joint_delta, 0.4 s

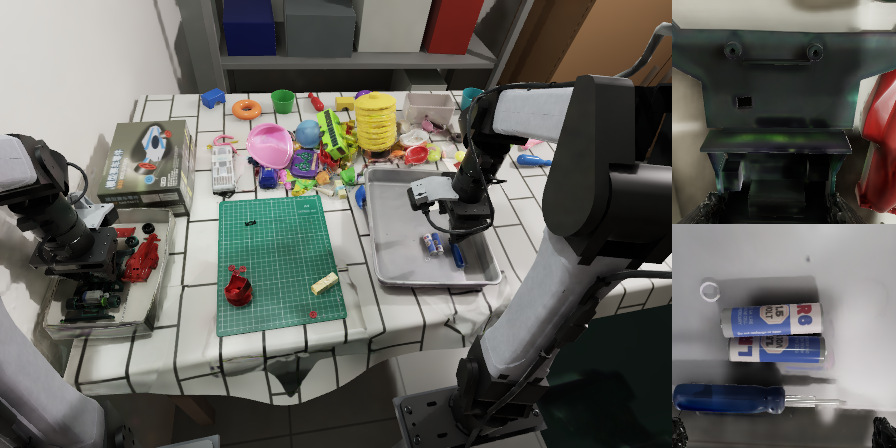R joints -15 102 71 -59 0 -99, 306 -313 69, 0 0 -100, 99 -12 0, 71. L joints 16 108 68 -49 -1 19, 317 322 26, 1 2 -100, -7 -100 -2, 40. Camera -67 27 578, 61 -18 -77, -20 -98 7

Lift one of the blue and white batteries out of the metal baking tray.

R510522452587499484499 L501501500497504501511
